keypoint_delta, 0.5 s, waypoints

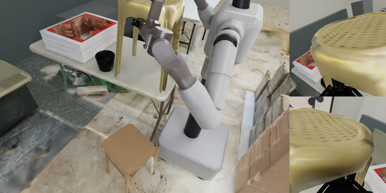R 102 296 1044, -75 22 -62, -66 -24 71, 0. L -7 292 761, -22 12 97, 95 26 18, 0. Camera 1483, 3 70 71, 100 -5 0

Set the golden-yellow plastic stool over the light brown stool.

R471499453511503490509503488 L501504449472496494473495489
